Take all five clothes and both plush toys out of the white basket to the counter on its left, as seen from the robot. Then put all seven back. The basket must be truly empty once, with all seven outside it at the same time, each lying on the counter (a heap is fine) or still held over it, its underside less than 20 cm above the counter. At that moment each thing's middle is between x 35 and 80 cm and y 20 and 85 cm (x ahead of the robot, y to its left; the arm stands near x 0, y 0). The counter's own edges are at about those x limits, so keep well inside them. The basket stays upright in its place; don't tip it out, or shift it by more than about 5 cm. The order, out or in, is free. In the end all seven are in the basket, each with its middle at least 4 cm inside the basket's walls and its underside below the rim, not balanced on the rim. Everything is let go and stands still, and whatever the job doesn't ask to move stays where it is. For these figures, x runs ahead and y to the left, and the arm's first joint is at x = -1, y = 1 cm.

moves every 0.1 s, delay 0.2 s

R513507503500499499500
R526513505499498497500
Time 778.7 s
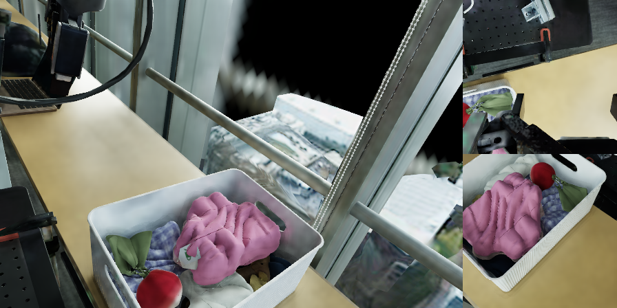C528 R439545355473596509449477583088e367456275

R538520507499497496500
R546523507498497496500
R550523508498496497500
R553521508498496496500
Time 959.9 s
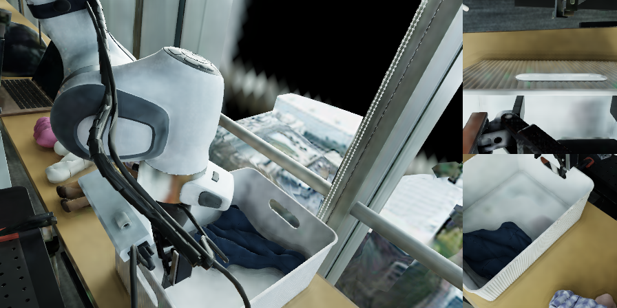C528 R486609334497600500432498573088e409463302

R492497487499498497500
R496497489499498497500
R496498489499498497500
R497498489499499497500
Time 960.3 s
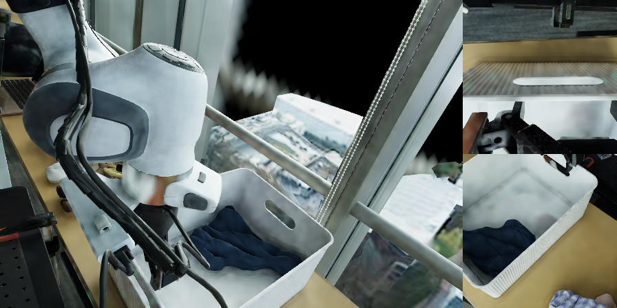C528 R482608331497600501432498573088e407461300

R498498489499499497500
R500498491499498497500
R501498491499498497500
R501498491499498497500
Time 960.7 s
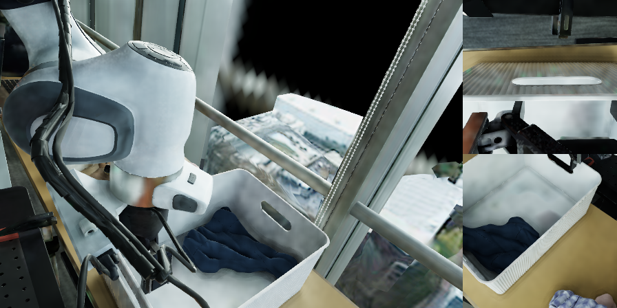C528 R480608329498600501432498573088e405460299

R500498490499499497500
R500498490
R502498491
R504498493
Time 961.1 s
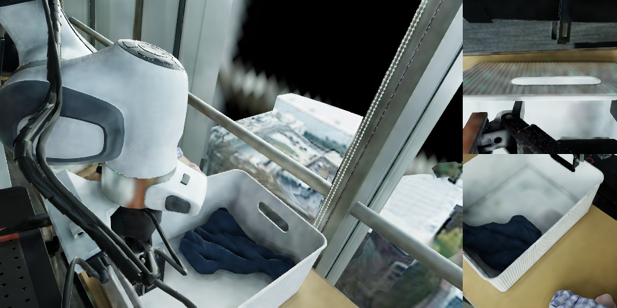C528 R478608328498600501432498573088e404460298

R506498494499498498500
R507499495499498498500
R508499495499498498500
R508499495
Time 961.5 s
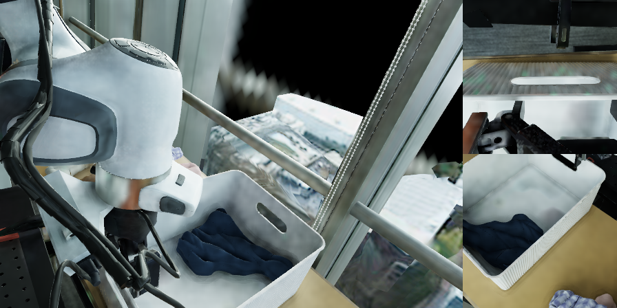C528 R477608328498600501432498573088e403459297

R507499496
R506499498
R504499501
R502499502
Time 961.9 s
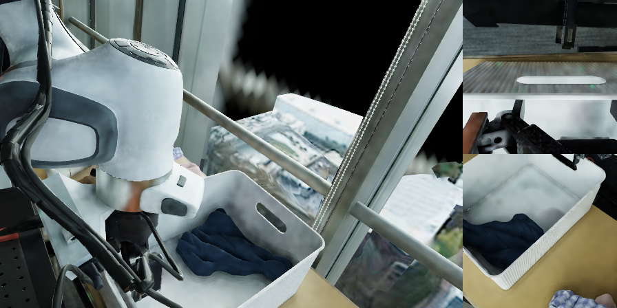C528 R478608326499600500431499572088e403459297

R502500503
R502500503
R502500502
R502500501
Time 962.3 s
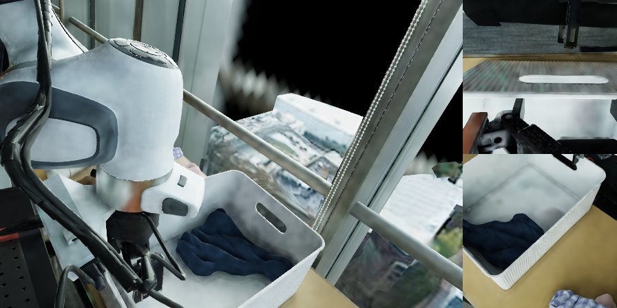C528 R478608326499600500430500572088e403459297

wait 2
R498478507500498500500
R495456513500496500500
R488451523500492500500
R481454531500489501500
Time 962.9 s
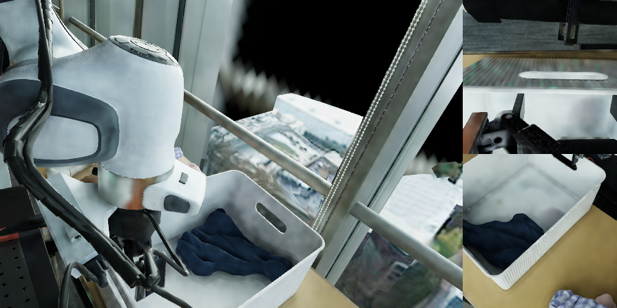C528 R479605327501600500429500570088e400458296

R475469537499487501491
R472482540499485502491
R471493540499484502494
R472498539498483503500
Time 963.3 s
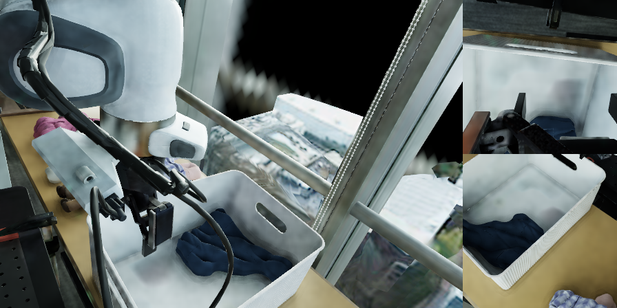C528 R476593338502600501421501561078e393456293

R473500539498483503500
R474500539498483503500
R476500540499483503500
R477501541499483503500
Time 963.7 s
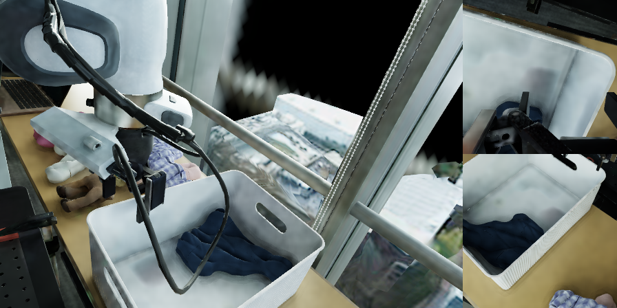C528 R468592350502600501412502547079e391456294

R477502542498483503500
R477503543498483503500
R477505544498483503500
R478505544498483503500
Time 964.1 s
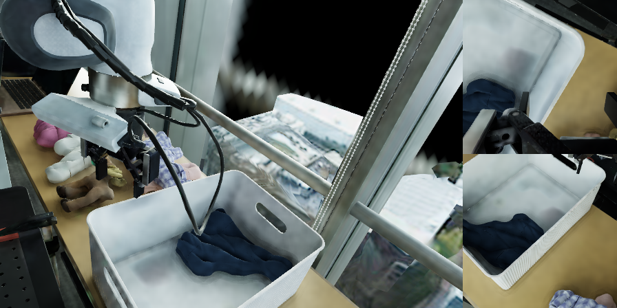C528 R462591362503600502405502531079e390456297

R479507543498483503500
R479508543498483503500
R479509543497483503500
R479511543497483503500
